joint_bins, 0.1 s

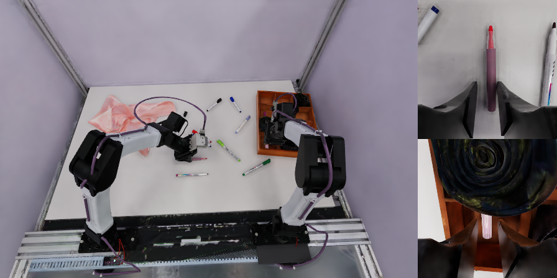R joints -6 101 60 -21 -4 4, 377 -326 31, 47 3 -88, -14 -98 -11, 26. L joints -34 115 74 -26 30 50, 323 19 18, 1 -60 -80, -100 -1 0, 26. Camera -126 -48 864, 54 -2 -84, -4 -100 0

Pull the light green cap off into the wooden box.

128 114 126 128 127 128 75 128 122 128 128 128 128 76
